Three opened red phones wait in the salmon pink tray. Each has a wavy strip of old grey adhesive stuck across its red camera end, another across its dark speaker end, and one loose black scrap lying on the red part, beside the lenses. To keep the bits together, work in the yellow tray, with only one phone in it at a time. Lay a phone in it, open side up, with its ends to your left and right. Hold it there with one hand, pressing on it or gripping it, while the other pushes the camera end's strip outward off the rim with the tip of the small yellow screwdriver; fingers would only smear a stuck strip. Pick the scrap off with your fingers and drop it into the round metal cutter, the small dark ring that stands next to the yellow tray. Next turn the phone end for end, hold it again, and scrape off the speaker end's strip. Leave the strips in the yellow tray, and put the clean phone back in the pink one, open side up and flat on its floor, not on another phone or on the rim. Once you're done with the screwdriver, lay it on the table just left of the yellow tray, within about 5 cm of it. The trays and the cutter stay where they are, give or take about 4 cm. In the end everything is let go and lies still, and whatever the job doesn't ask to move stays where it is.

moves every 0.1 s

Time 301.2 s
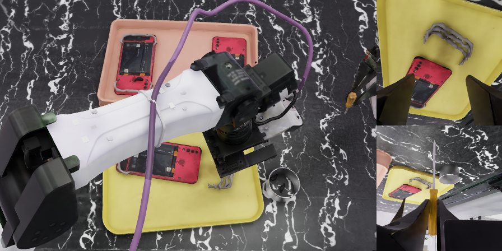C564 R578642334480597489557503418010 L512658312514598512534506406075

L460509496492519511508
L456510496492520512509
L457509496492521512508
L462509495493519511506
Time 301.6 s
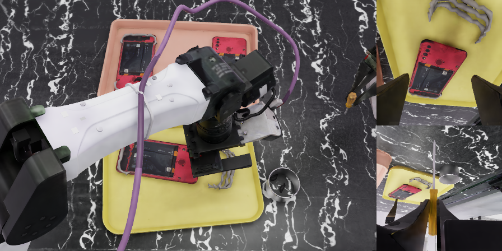C564 R578642334480597489557503418010 L502660314506600507519506402086

L464511496494518511500
L468511497495517511500
L469511497495517511500
L472510497495514510500
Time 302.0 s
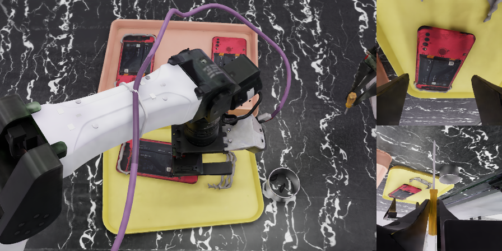C564 R578642334480597489557503418010 L496662314501600505506505400086

L474509497496513509500
L477508496496511508500
L479507496496510508500
L481507496496509507500
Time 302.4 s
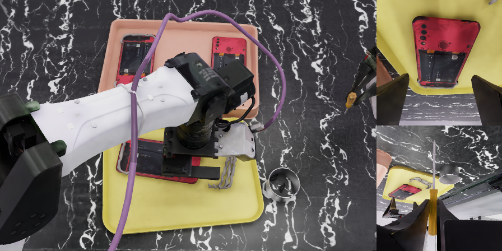C564 R578642334480597489557503418010 L492663315496600505497505400086

L481508497496509507500
L480509496496508507500
L484507497497507506500
L488505497497505504500
